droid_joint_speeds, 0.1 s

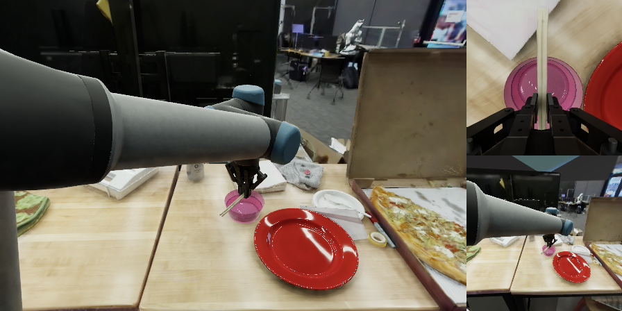R joints -201 -74 94 -110 -90 -6, 593 -88 83, 1 0 -100, -26 -97 0, 11. Camera 29 -256 525, 82 30 -48, 35 -94 2

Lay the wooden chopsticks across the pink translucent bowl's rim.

[-0.01, 0.05, 0.10, -0.15, 0.00, -0.01, 1.00]
